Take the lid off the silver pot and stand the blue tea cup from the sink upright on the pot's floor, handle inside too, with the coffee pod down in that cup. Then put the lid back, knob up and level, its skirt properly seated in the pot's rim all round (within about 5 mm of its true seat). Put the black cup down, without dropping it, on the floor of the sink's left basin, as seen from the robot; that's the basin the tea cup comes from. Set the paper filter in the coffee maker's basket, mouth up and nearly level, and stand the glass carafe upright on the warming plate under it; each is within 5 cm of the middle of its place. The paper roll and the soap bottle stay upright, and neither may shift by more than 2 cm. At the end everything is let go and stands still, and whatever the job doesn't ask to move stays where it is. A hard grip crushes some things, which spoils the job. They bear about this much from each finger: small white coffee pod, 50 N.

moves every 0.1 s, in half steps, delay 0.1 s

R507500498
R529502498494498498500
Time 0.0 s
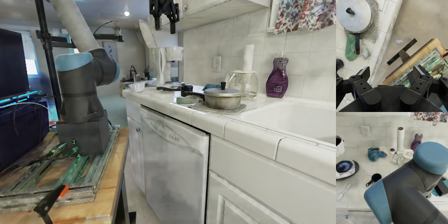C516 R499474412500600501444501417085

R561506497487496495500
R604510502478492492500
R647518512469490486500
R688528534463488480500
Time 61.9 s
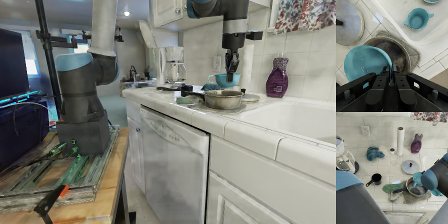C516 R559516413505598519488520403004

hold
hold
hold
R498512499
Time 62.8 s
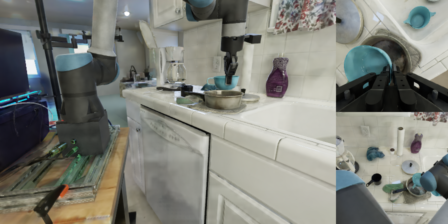C516 R558520413505598520489520403004

R502544501
R502544501
R503548499
R503552499
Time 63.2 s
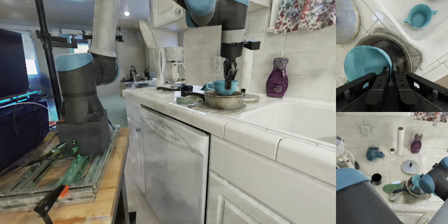C516 R558525413505598520489520403004

R502554501
R502548501
R500548500
R500548500
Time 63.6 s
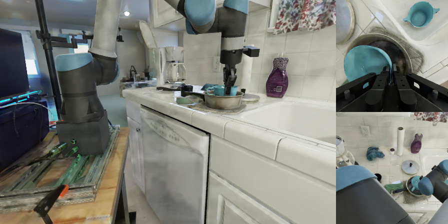C516 R558530413505598520489520403004

R500538500
R502534501
R502530501
R503522499500500500514
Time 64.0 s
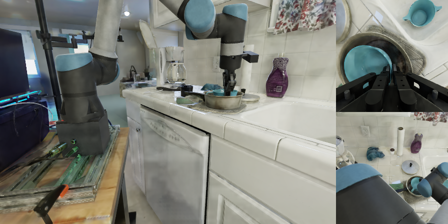C516 R558534413505598520489520403004

R502516501500500500511
R502512501500500500511
R500508500500500500511
R500508500
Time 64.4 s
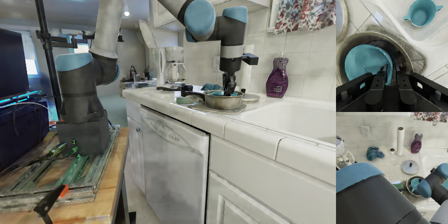C516 R558535413505598520489520403016

R500506500
R500506500
R501504498
hold
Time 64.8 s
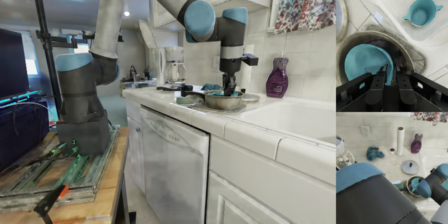C516 R559536413505598520489520403015

hold
hold
hold
R500472496
R497444490
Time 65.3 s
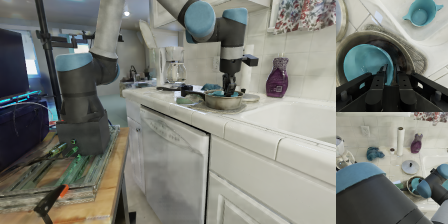C516 R558536413505598520489520403015

R498406489
R499376491
R500386494498500499517
R501404496498500499517
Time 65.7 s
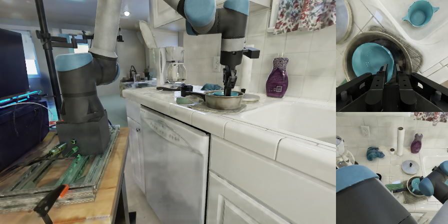C516 R558525412504598520488520403016

R501426498498500499534
R501442498499500497534
R502458501499500497521
R502470501501500498517
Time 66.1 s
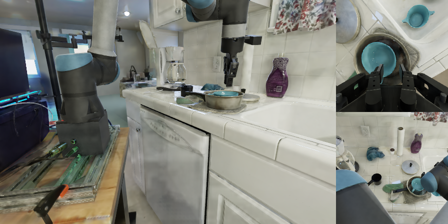C516 R558519412504598520488520403046

R502478501
R502484501
R502488501
R502488501
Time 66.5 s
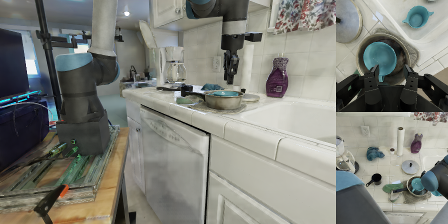C516 R558517412504598520488520403050

R502490501
R502492501
R500496500
hold
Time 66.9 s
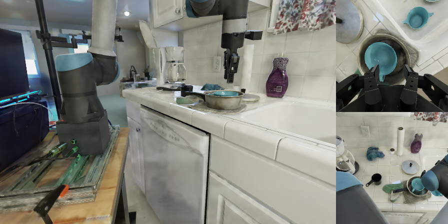C516 R558516412505598520489520403050

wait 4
R511504506496500500500
R537508527490502498500
R580514560479502494500
R628520609468504488500
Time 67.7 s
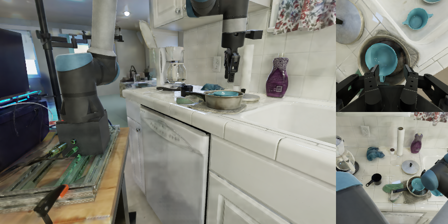C516 R560516413505598518488518402050

R670526670458506480500
R642522651466506481500
R659526704464508472500
R659530762465512461500
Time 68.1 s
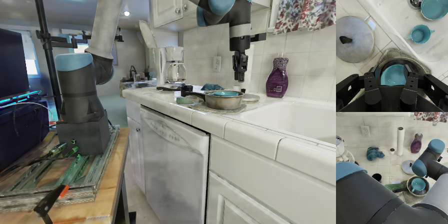C516 R578518430513599502487504401050

R624526723474510467500
R620530781476512457500
R580524715485508467500
R571528768487510459500
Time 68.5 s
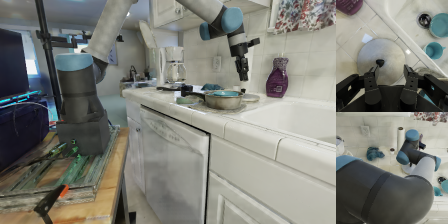C516 R595521459528596490482494402050

R545522707493508467500
R534526752496510460500
R516528773499510457500
R507524722500508466500
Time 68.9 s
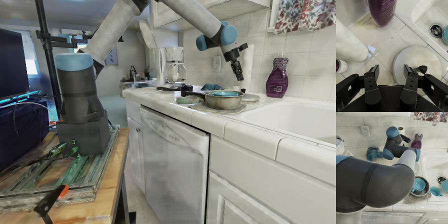C516 R601524487542590485478494403050

R493524715502508467500
R487520668503506474500
R488516619503504482500
R489512577502502488500
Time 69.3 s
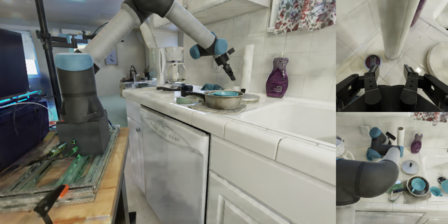C516 R600526510553584485474498403050

R493510542502502494500
R495508524
R498508512
R499506508
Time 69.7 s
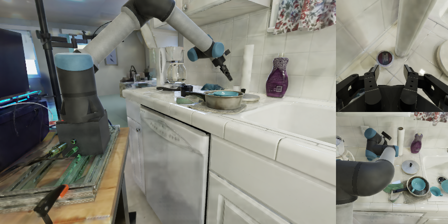C516 R599526515555582485474500404050

R498506506
R499504504
hold
hold
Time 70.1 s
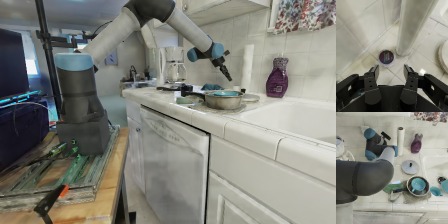C516 R599527516555582485473500404050

hold
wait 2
R510504502498500499516
R522510504500500500516
R531514507500500500516
